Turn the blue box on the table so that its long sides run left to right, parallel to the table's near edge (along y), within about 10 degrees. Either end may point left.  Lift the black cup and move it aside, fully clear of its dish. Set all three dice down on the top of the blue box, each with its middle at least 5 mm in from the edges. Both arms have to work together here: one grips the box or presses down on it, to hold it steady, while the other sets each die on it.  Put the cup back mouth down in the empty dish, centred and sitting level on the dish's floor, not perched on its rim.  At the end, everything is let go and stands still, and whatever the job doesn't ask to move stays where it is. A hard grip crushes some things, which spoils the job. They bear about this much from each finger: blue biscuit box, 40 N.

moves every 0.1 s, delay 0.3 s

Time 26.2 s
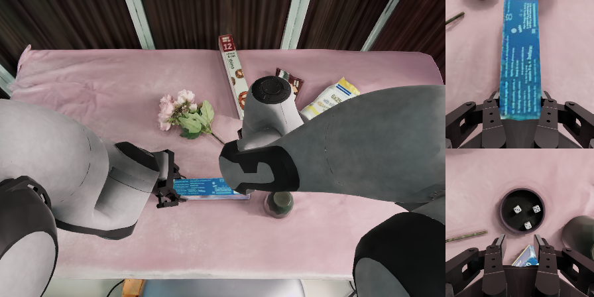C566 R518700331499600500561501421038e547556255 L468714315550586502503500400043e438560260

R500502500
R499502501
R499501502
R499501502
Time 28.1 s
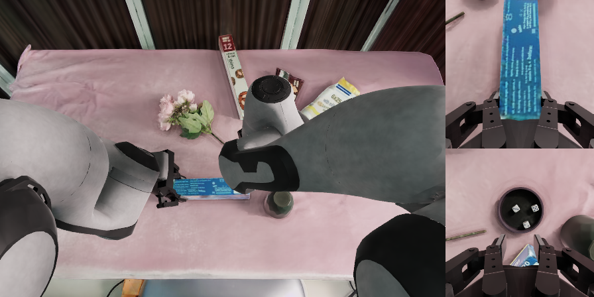C566 R518701331500600499561500421038e548556255 L468714315550586502503500400043e438560260

R518516520501478500500
R515514518501483499500
R511515516501484499500
R507515513502485500500
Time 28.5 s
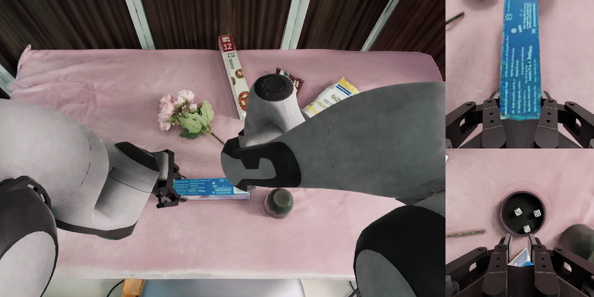C566 R520702333500600499571499429023e548557257 L468714315550586502503500400043e438560260

R505514511502486500500
R506513510502487500500
R505512509503490500500
R504512508503491500500
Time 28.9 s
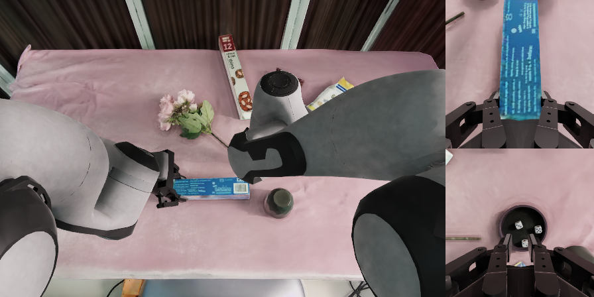C566 R523706336500600498581499441023e550560262 L468714315550586502503500400043e438560260

R502512507503492500500
R502512506503493500500
R502509506503495500500
R502506506503497500500
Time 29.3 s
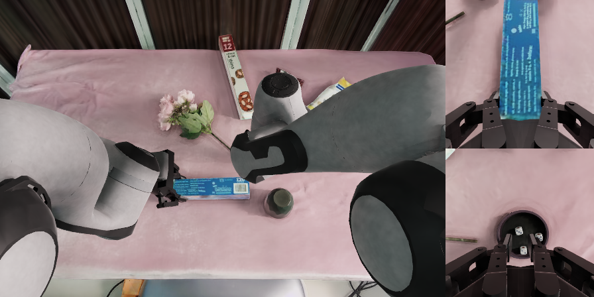C566 R524709337500600497586498448023e550561265 L468714315550586502503500400043e438560260

R502503506503497500500
R502501506503498500500
R502501506503498500500
R502501505503498500500
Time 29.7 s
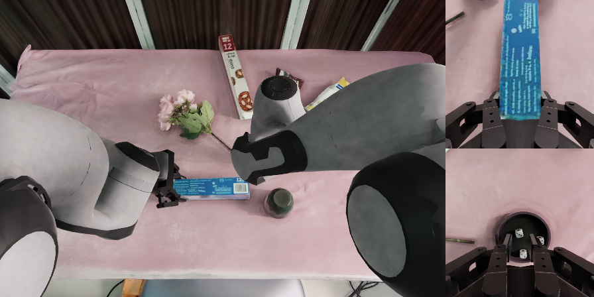C566 R524711337500600497587498451023e550563267 L468714315550586502503500400043e438560260

R502501504503498500500
R501501502
hold
hold
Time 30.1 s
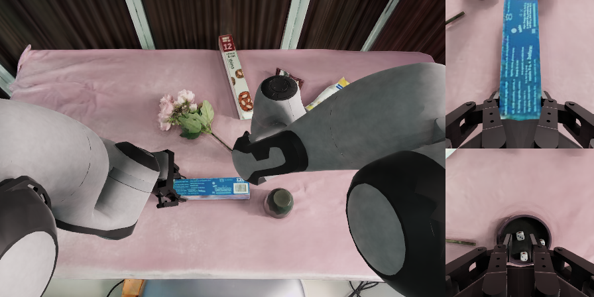C566 R524711338500600499588499452023e550563267 L468714315550586502503500400043e438560260

R500500498
R500500498
R500500498
R501499498
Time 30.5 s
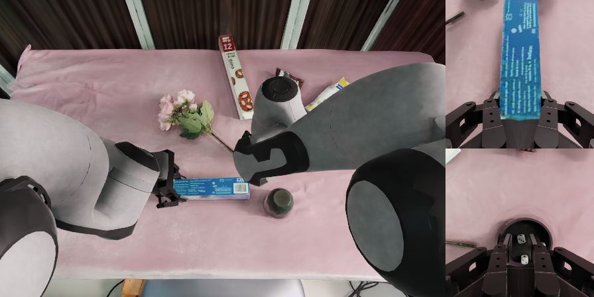C566 R524711339500600500588500453023e551563267 L468714315550586502503500400043e438560260

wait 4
R500498499500495500500
R500498499500489500500
R500501499500489500500
R499503499499492500500
R498506499499496501500
R498508499499497501500
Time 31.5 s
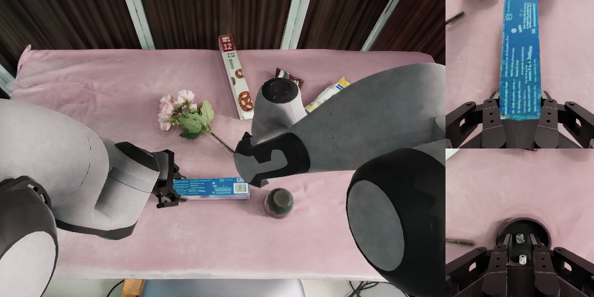C566 R525712339501600500590500457023e551563267 L468714315550586502503500400043e438560260

R497509500
R497511500
R497509501
R498507501
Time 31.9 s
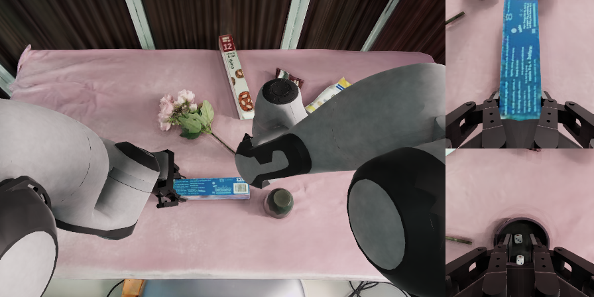C566 R525712338501600500592499461023e551563268 L468714315550586502503500400043e438560260

R498505502
R499504503
R499504503
R499504503
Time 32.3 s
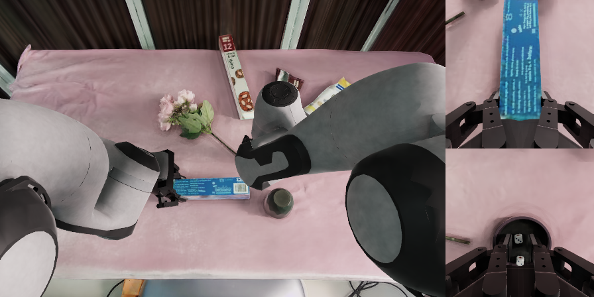C566 R525714338500600500592499461023e551564269 L468714315550586502503500400043e438560260

R498503503
R498503503
R498502503
R499501502
hold
